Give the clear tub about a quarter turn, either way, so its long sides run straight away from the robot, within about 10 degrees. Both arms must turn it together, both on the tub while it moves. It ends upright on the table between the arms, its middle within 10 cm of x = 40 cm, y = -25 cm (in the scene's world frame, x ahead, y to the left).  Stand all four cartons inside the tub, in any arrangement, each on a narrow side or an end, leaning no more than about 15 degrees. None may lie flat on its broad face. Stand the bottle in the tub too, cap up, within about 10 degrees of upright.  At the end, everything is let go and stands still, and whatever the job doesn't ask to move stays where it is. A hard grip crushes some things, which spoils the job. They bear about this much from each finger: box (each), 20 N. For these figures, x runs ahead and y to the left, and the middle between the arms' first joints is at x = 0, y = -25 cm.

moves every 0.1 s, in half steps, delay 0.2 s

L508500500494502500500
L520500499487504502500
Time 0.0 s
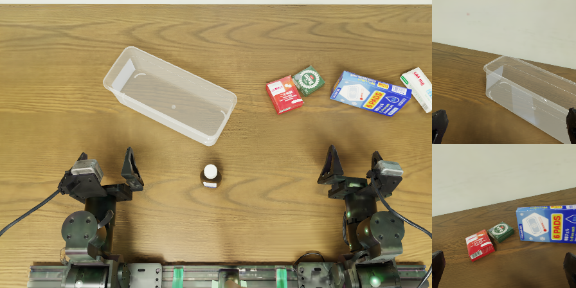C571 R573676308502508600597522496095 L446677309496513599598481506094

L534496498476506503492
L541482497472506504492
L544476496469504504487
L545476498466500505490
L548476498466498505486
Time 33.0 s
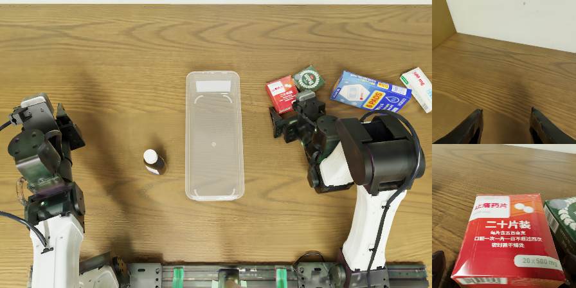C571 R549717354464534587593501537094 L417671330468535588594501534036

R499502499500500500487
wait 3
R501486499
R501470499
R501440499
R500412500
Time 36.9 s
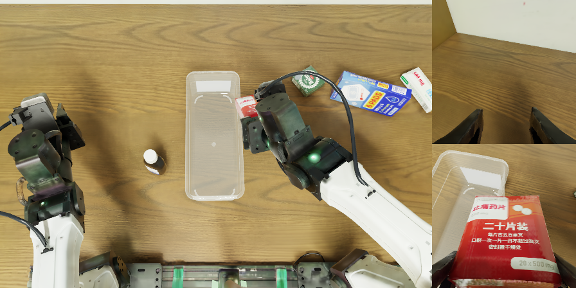C571 R523676325478574563596507525070 L417671330468535588594501534036

R452492451477522495500
R451492453479522497500
R451494453476522497500
R449496452474522496500
R451502456476520497500
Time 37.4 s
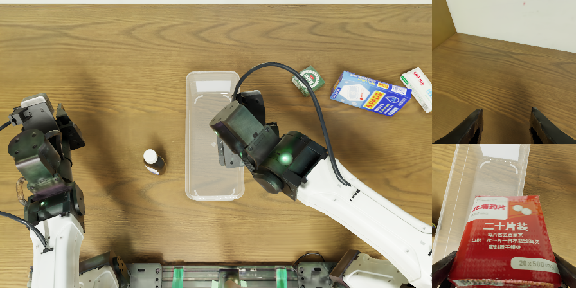C571 R513670312486586550598507516070 L417671330468535588594501534036

R454510461476518497500
R463518466476516497500
R467522470479512497500
R470524473480508498500
R475522477484506497500
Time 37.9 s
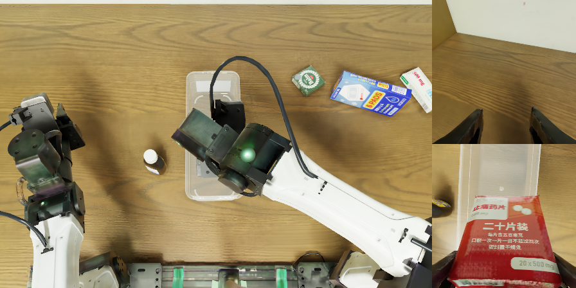C571 R505668304492593536600506506070 L417671330468535588594501534036

R481526483484504497500
R484530485484504494500
R488532486484502494500
R487534488484502494500
R488534486484502494500
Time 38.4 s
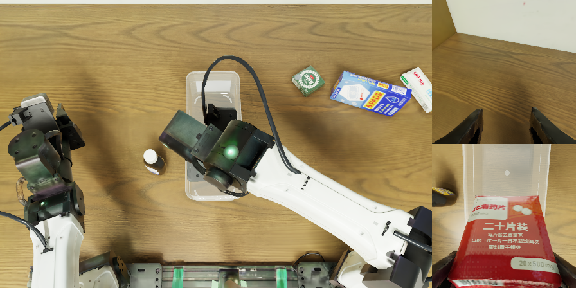C571 R502670301493595529600506503070 L417671330468535588594501534036

R490530491487500494500
R493524493491500495500
R496520496494500495500
R497518497494500495500
R497520497494500495500
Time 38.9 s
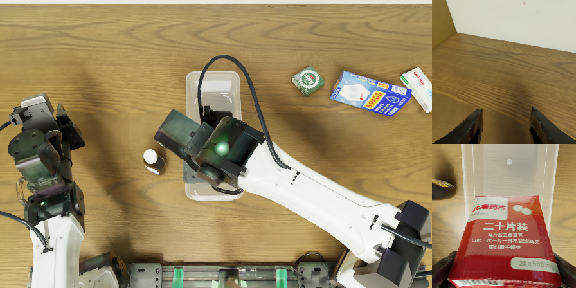C571 R501672299494597523600506502070 L417671330468535588594501534036

R499520499495500493500
R499518499497500494500
R500510500
R501504499
hold
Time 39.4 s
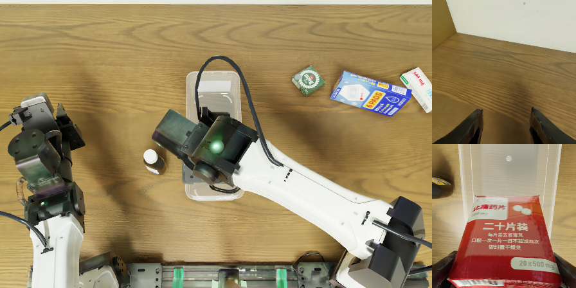C571 R500674299495598521600504501070 L417671330468535588594501534036

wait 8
R503514500496500499500
R503524500490500499500
R504546498479500500500
R504562498470498500500
R506574500463500499500
R503576500462498500500
R500576494459496503500
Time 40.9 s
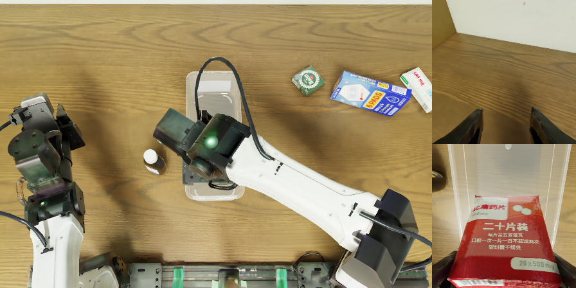C571 R501680299497599512600503501070 L417671330468535588594501534036

R498574490459496503500
R498566490462498506500
R498560490465498506500
R500546492472498507500
R498538493475498507500
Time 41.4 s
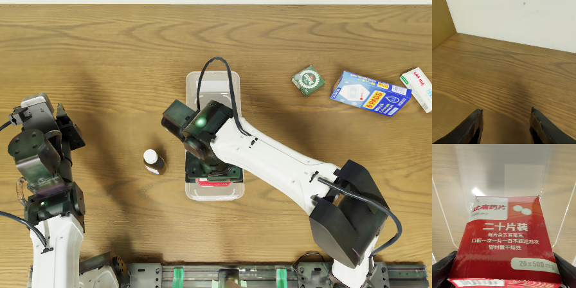C571 R501696298500599487600500500070 L417671330468535588594501534036

R497530494481498507500
R498526496482500505500
R499514499489500506500
R500508503492500506500
R499502504495500506500
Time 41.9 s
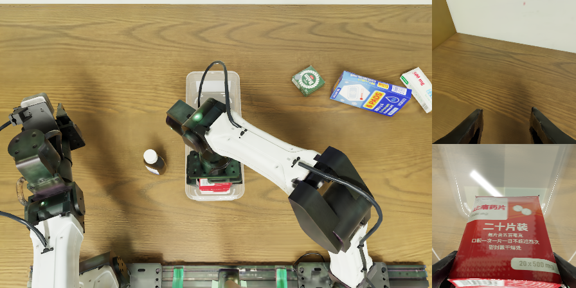C571 R501702297500597476600500501070 L417671330468535588594501534036

R500502506496500504500
R500502506496502504500
R499502507496502504500
R500502506497502503507 L520504507500506500500
R497502503497500503507 L542508516497512500500
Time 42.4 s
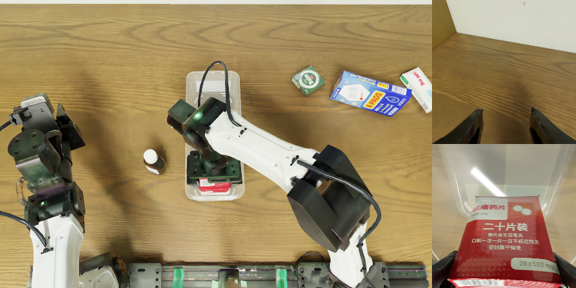C571 R501702297499597475600502501070 L417671330468535588594501534036

R497488503506500503500 L564512525494520500517
R499476504511500502500 L578518530492524500517
R500466506517500502500 L578516530490522502509
R500446506526500502500 L578510530492522503518
R500430508534500501500 L577504532493520505517
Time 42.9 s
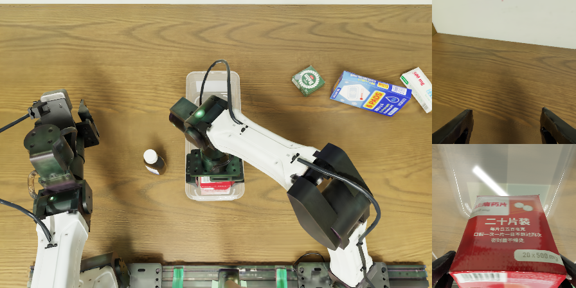C571 R501703297497597474600503501076 L427673333478538590597501523052

R502422507538502500500 L578496536496520504508
R504440504531502498500 L554490530499514504500
R513442512530500500500 L554490530499514504509
R524438519531496498500 L564490531499516504509
R531428523535494500500 L581492536497522503500
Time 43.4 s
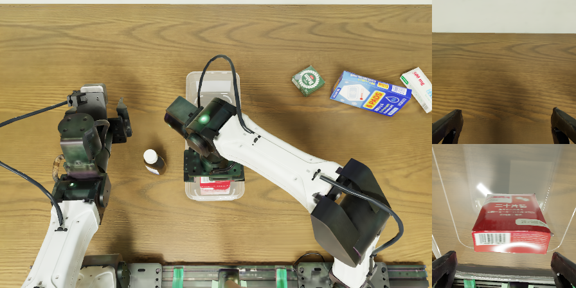C571 R500693299495599490600505502076 L443678338493544590600503507074

R525440517530494500500 L557488530500516503500
R544450526527488500500 L557488530500514503517
R561460537523480499500 L571490532499518504517
R576458544523474502500 L587492535499522504508
R559462540520478502500 L561490528500516503500
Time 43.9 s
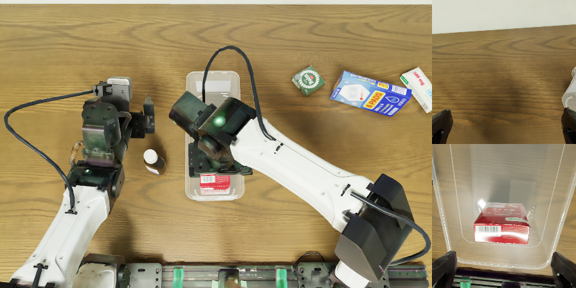C571 R504685302493600502600507506076 L455679342503547588600504494090

R560468535518474501500 L561492528500516503500
R566474538516470501500 L571490532500518503500
R580476546514468502500 L590494535499524504500
R560474532514474502500 L568492526500518503500
R554476527513470504494 L569494525500520503500
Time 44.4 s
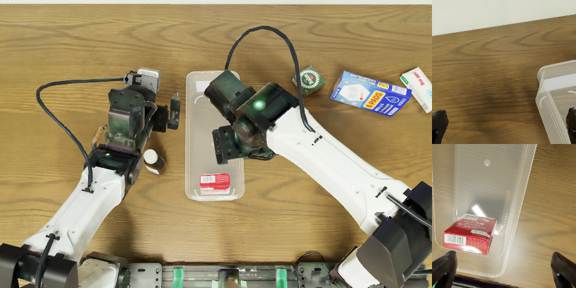C571 R517681312490599509598508519076 L469681346514551585598504481094

R558480528510468504494 L578496527499522504500
R573480536510466504500 L595500529499526504500
R552482523510470504500 L575498522499522504500
R549482520509468505500 L575500519497522503500
R554482524510466507500 L582500523497524503500
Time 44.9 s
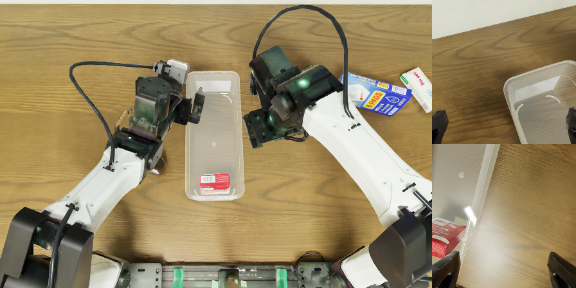C571 R530679321487598512594508533070 L483683351523553582595505470094

R570482533510464507500 L598504526497528503500
R548482522512470505500 L576504517499522501500
R544482523512468505500 L577506516499522501500
R550482529510466507500 L586504518497524503500
R566482538512464508500 L602508522497528503500
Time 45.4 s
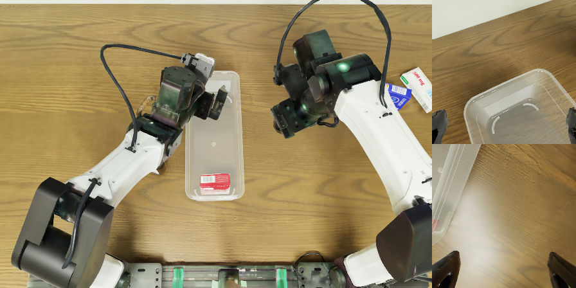C571 R543679327482598512587510548070 L495685355532555577591505459094

R544484532510470507500 L579506515499524501500
R541488529509468505500 L577508513499524501500
R546488533510466507500 L584508514497524503500
R563488541510464507500 L601510516497528503500
R544488529509470505500 L581508509500524503500
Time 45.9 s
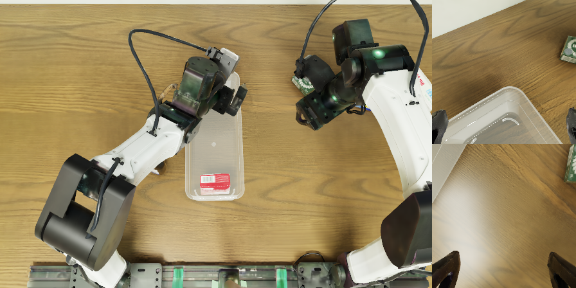C571 R555678333477596513578511562070 L509687359541558571585504448094

R543488530512468505500 L580510510500524503500
R548488533513466506500 L586514513499524501500
R564490539515464508500 L601518513499528501500
R544492529510470507500 L580516505499524501500
R541494529510468507500 L578518503499524501500
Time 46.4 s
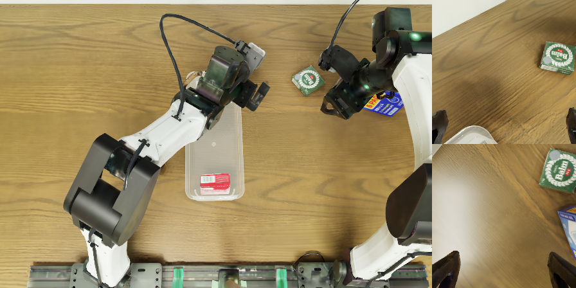C571 R568679341472595513567510574070 L523690363549559564578504437094

R547492532513466506500 L585518507499526501500
R564496539515466508500 L600526509499528501500
R547496529513472506500 L579524499499524501500
R544502529513470506500 L576532496497524500500
R541502529515470508500 L572536501499524499500
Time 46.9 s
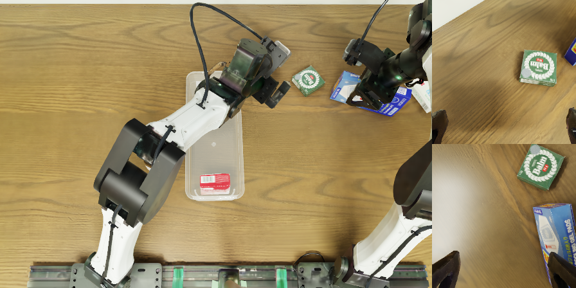C571 R582680347466593512553509584070 L537695365556561556569503428094

R548506533515472508500 L575540503499522499500
R544506526513476506500 L569544495497522500500
R522500517510480504500 L553528492500518500500
R513500515510484504500 L545522492500514500500
R511502515509488502500 L539520495501512499500
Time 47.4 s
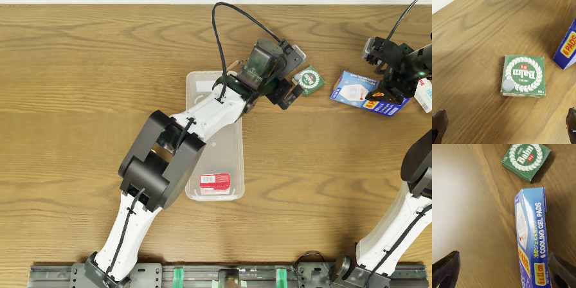C571 R592684352461592511540506591070 L548702367562561549562501422094

R512506514507490504500 L541522497501512499500
R511506512504492504500 L538526494500512500500
R511504512504494504500 L535522494500510500500
R508502512504494504500 L535518494501510499500
R508502510504496504500 L535518494503510500500
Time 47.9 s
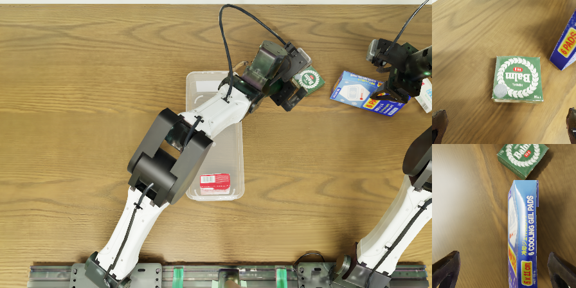C571 R595686354460591511533503594070 L551706367563562547559500420094

R508502510503496503500 L534520495501510501500
R505500507 L532516494501510501500
R500496506 L528512493500510500500
R499492504 L522510490500508500500
R499492504 L521510489500508500500
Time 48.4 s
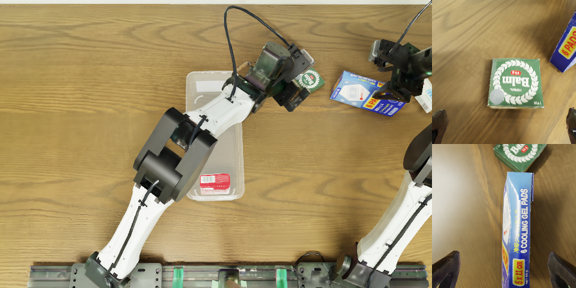C571 R597688356459590511531502595070 L554708368564561546558500419094

R497492503 L519510491500508500500
R499494501 L519510491500508500500
R499494501 L517508491
R499496501 L512506492
L507500498
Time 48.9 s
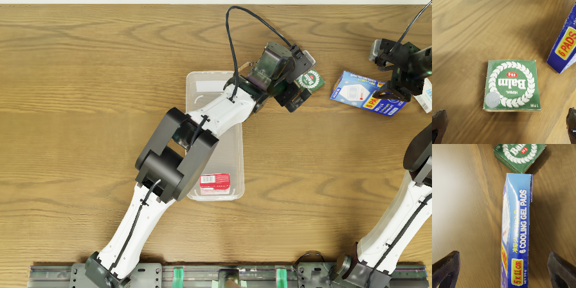C571 R597688356458590512530502595070 L555708368565561545556500417094

hold
hold
hold
hold
hold
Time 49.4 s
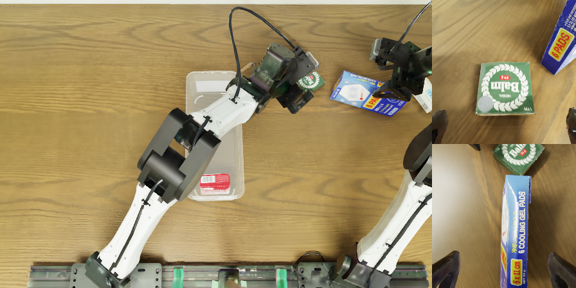C571 R597687356458590512530502595070 L557709367566561543555500416094

L502510504
L506518508
L512530511
L515536513500498500500
L518536513
L519530512
L519522512
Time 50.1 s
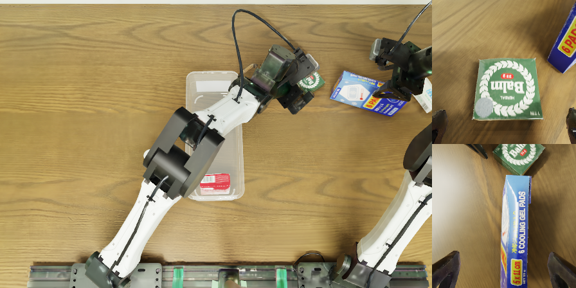C571 R597687356458590512530502595070 L558714369566562543555500416094

L518516510
L510506509
L505500507
L503496506
L503496506
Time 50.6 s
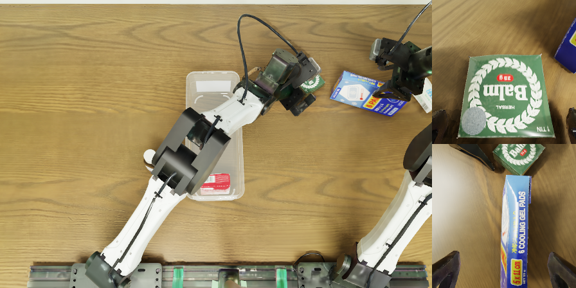C571 R597687356458590512530502595070 L561719370566562542554500416094

L502496504
L502498504
hold
hold
L499502501499496501467
L499502501499498501467
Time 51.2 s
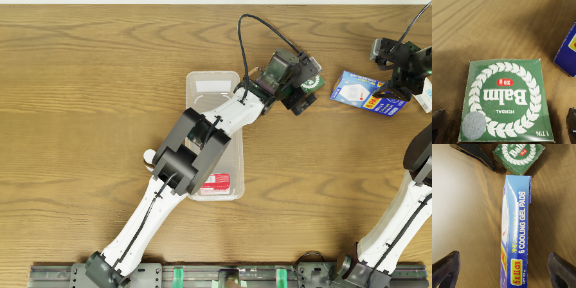C571 R597687356458590512530502595070 L562719370567561543554500416094

L499500501500498500485
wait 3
L499486499
L499470499
L499440499
L499410499
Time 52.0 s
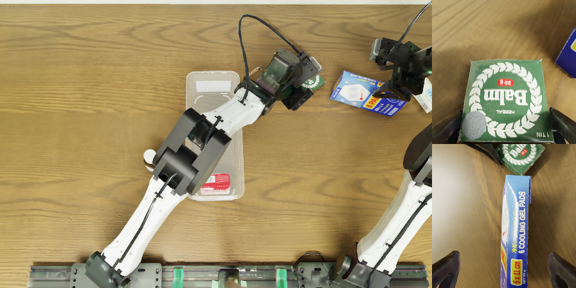C571 R597687356458590512530502595070 L562719371566561544555500416064

L500368500
L505324507508500494500
L512328514514502488500
L516346518519502485500
L510356509515502487500
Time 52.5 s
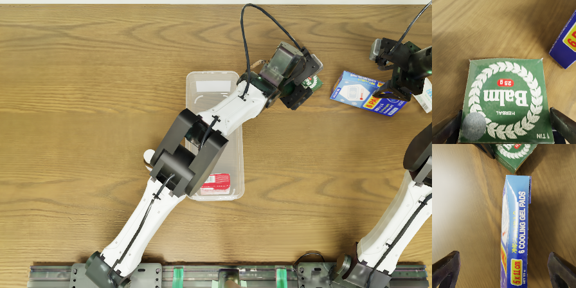C571 R597687356458590512530502595070 L560714368561569539556498417064

L503364503510502492500
L504374504511502491500
L510378509515502487500
L506398505514502488500
L503414503512502489500
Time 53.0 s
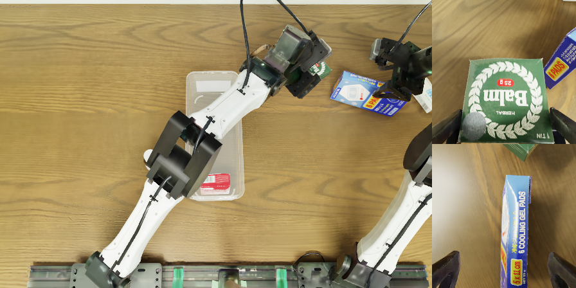C571 R597687356458590512530502595070 L561701370562567541556498417064

L501416501511502491500
L501418501511502491500
L501424501511502491500
L501444501508502494500
L501476499
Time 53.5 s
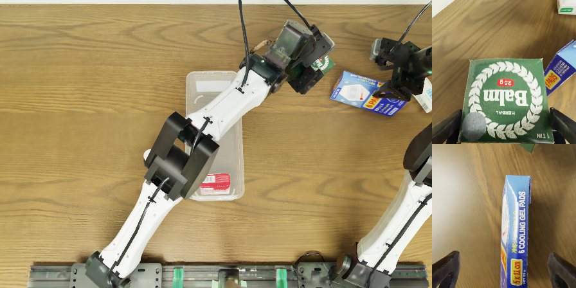C571 R597687356458590512530502595070 L561694370564564543556500417064

hold
L501512499
L501512499
L501512499
L501512499
L501512499
L501512499
L501512499
L500512500
L500512500
L490508491494494503500
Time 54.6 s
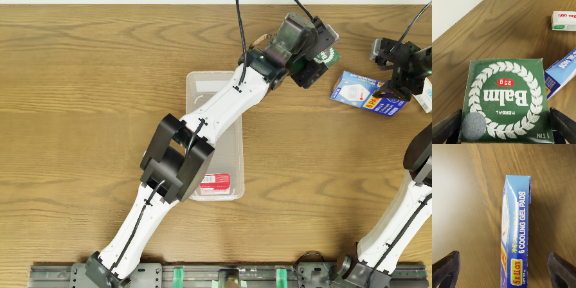C571 R597687356458590512530502595070 L562688370566561544555501417064

L478504480489488506500
L456496463479478511500
L441470449475470513500
L457442467487474505500
L457428467492472500500
L444444457486468506500
L444466457483468509500
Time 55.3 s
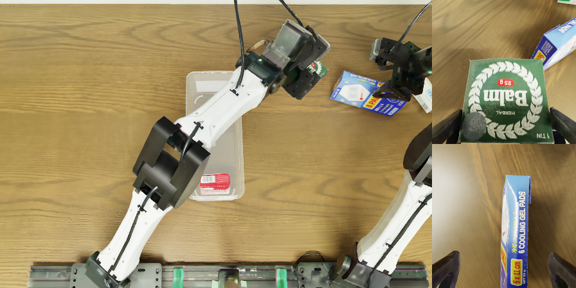C571 R597687356458590512530502595070 L554690363557572540562494422064

L444466457483466509500
L438466452481464509500
L443466456485468508500
L441460458486466506500
L435462449483464509500
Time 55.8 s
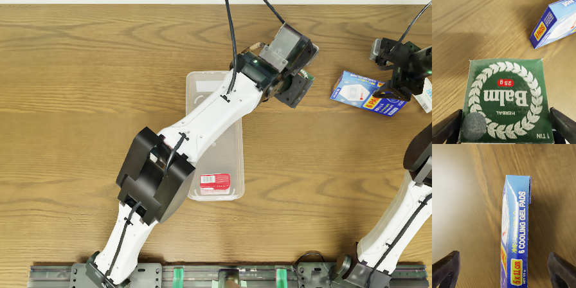C571 R597687356458590512530502595070 L544686352544582536574489434064

L440468453486466509500
L440468453486466509500
L434470448485464511500
L438474452486466509500
L438472452486466509500
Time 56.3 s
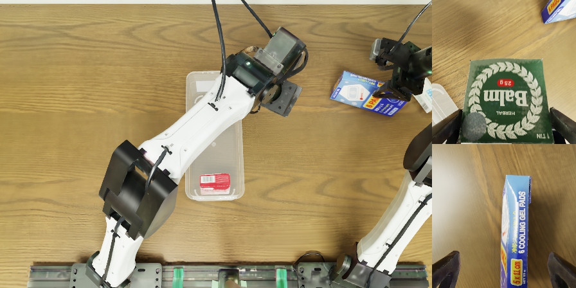C571 R597687356458590512530502595070 L534682342532589531585487448064

L434474445484464512500
L440478451486468512500
L440476451488466511500
L434478445485464513500
L437482451486468512500
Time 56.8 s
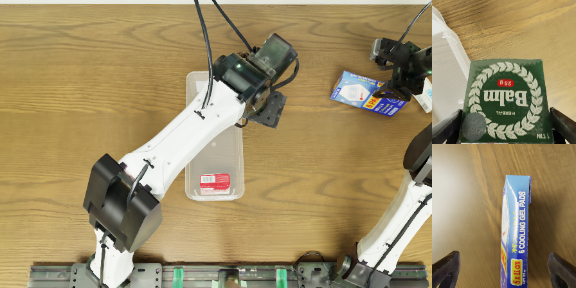C571 R597687356458590512530502595070 L523678331521595523593488465064

L438484452486468512500
L434488448482466514500
L440492453484470512500
L450496463485472511500
L453500466483476509500
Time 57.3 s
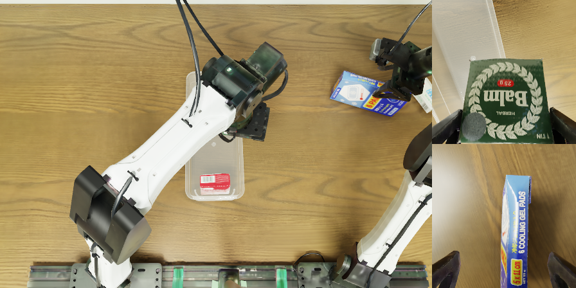C571 R597687356458590512530502595070 L513676320510599511598493482064

L456504468483476509500
L459504474486478506500
L468500479490482505500
L471502482490486505500
L474504484490486505500
